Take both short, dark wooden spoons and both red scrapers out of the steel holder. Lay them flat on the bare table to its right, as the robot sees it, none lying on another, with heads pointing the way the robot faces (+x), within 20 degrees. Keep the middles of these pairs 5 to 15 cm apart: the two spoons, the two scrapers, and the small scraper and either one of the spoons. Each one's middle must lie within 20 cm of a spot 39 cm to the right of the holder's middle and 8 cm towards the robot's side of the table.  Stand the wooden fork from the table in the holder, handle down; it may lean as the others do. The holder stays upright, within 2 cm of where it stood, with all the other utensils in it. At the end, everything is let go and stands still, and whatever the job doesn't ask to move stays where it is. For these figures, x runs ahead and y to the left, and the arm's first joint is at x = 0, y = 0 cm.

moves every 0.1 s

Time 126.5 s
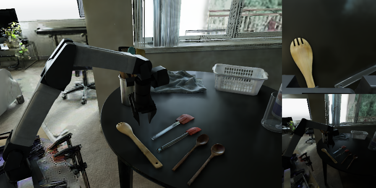C527 R498614410495594534596496527041

R471504483488475501500
R477504485490479501500
R481504486491482501500
R488503490493486501500
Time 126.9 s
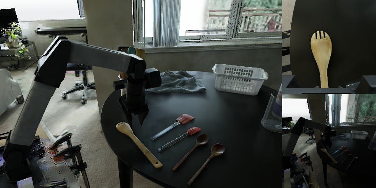C527 R491614406487596524589500546041

R491503492495490501500
R495502496497494500500
R497502497498496500500
R499501499
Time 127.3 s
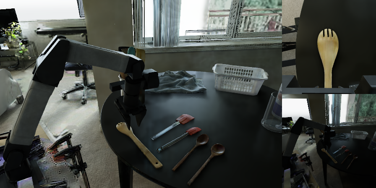C527 R489614405486597521586502551041

hold
hold
hold
hold
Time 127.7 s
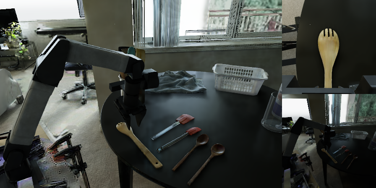C527 R489614405486597520585502552041

hold
hold
hold
hold
R501502501
R501502501
R501502501
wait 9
R499506502
R498512504
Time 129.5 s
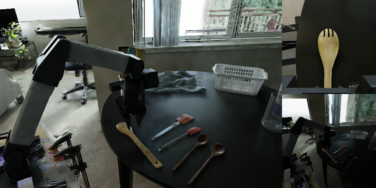C527 R489614405486597520585501553041

R495520506
R492527506
R491531503499502503500
R493530501499502502500
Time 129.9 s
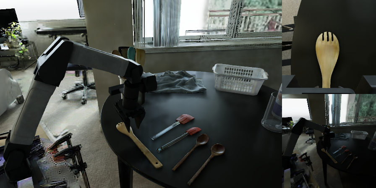C527 R488620408486597520584501554041

R496525499499503501500
R496521498
R497515498
R496513497
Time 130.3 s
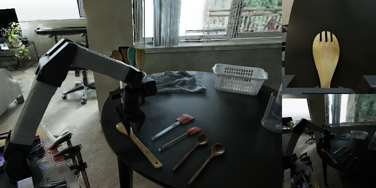C527 R489625408487597521585500553041

R495510497
R494509496499501503500
R493508495498501503500
R493507495498501503500
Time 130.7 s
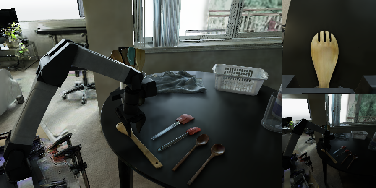C527 R489626409488597521585499553041

R493506495499501503500
R493506495499501503500
R494505495499501503500
R495504497
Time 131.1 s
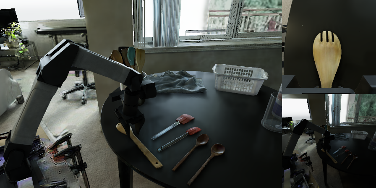C527 R488627408486597520585501553041

R498502498
R498501498
R499501499
R498500499
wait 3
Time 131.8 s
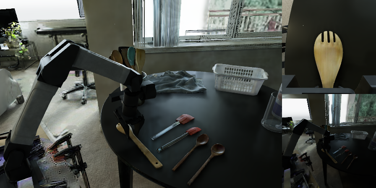C527 R487627408485597520585502552041

hold
R500499500500500500467
R500499500500500500467
R501499500500500499481
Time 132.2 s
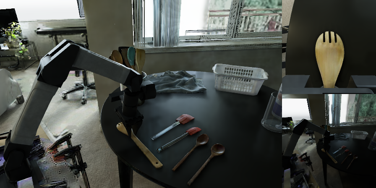C527 R487627408485597520585503552019

R501499501500500499490
R501499501500500499490
R501500500500500499490
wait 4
R501488501
R501477501
R500460501
R501443503
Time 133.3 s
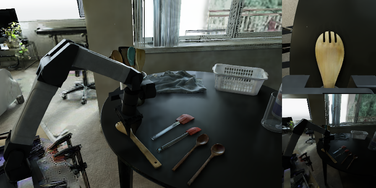C527 R486626407483597519585505552019

R503442504
R501447503501500497490
R497463501
R495476500
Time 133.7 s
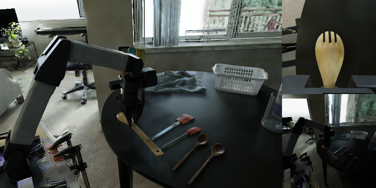C527 R487614408484597520586504551019

R496483500
R499483502
R501483503501499497490
R503484503502499497490
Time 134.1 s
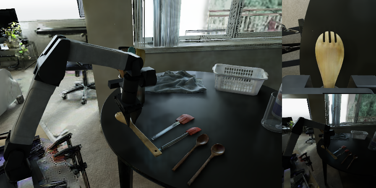C527 R486612408483597519586505551019

R503487503502499497490
R502492501
R501498500
hold
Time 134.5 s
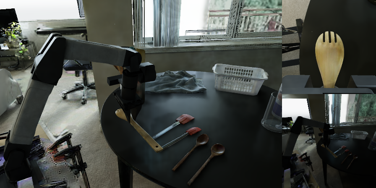C527 R487609408485597520586502552019

R500503500
R500502500
R500502500
R500502500
R500502500
R500502500
R500502500
R500502500
R500502500
R500502500
R500502500
R500502500
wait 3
R500493507504502501490
R499484514508504502490
R499469525515507503490
R498458533521509505490
R496452538524511507490
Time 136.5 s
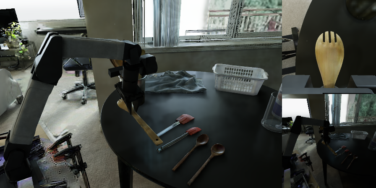C527 R489601416487593534587495548019

R492450539525511509490
R490449539525511510490
R489450538525511511490
R489449538526512511490
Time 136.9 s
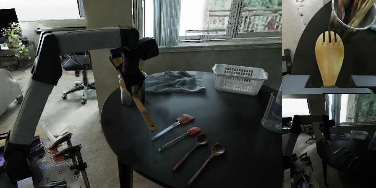C527 R489586427488581557592488537019

R490448539526512511490
R492444540527512510490
R495436542529512507490
R496429544530511505490
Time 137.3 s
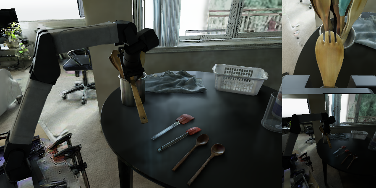C527 R488576437489565575597490522019

R495427545531510504490
R494430545530510505490
R494435543529510506490
R496437543529510507490
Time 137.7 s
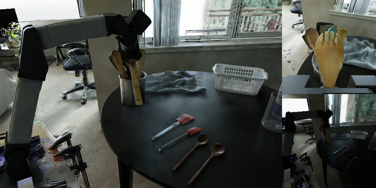C527 R488559450497543590599489508019

R498435543530510506490
R498431542530510505490
R498428541531510504490
R496430542531511504490
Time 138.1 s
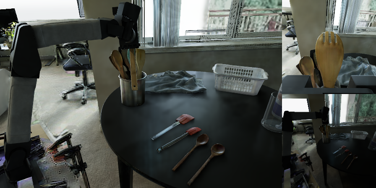C527 R488548461503523597600494498019

R494434543531512504490
R490454545528512504490
R486473546526511503490
R489502532518509502490
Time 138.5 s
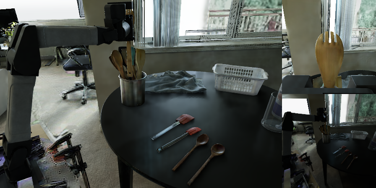C527 R483539479512498599599499488019

R494522517510507501490
R500533506505506499490
R502535501503505497490
R501532502502503496490
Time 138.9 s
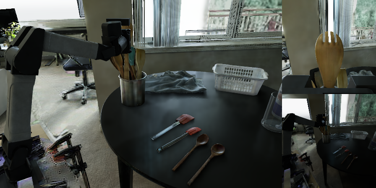C527 R481553481516498599599502484019

R499530504502502495490
R497529506501501495490
R497534508500501496490
R498535508499501497490
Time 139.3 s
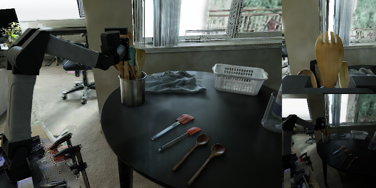C527 R479561482516497599599498484019

R500533506
R501524504499501498490
R501516503
R500509503
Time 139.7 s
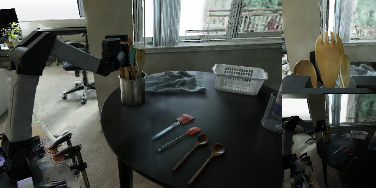C527 R479568483516499599599497484019

R500507503
R499508503
R500509502
R500510502
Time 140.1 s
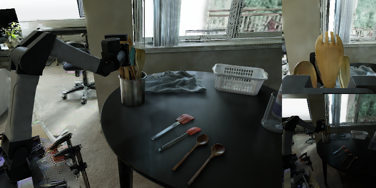C527 R479567483516498599599496484019

R500510502
R500510502
R500507502
R500503501
